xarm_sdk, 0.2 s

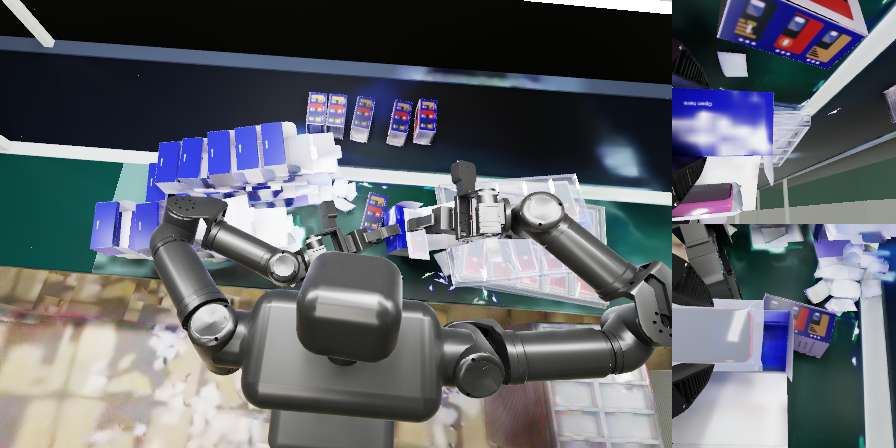R 315 -174 182, 13 42 -90, 11 -91 -41, 47. L 319 -117 115, 43 -82 -38, 4 -40 91, 55. Camera -23 19 1122, 33 2 -94, 9 -100 1
right.set_servo_cartesian([314.7, -174.4, 181.8, -155.5, -9.2, 2.9])
right.set_gripper_position(422)
left.set_servo_cartesian([319.5, -116.8, 114.9, 112.6, -8.0, 24.6])
left.set_gripper_position(495)

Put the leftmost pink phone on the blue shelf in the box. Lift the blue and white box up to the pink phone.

right.set_servo_cartesian([326.3, -175.6, 178.7, -155.0, -9.3, 1.4])
right.set_gripper_position(363)
left.set_servo_cartesian([318.2, -116.9, 113.9, 112.6, -8.0, 24.5])
left.set_gripper_position(435)
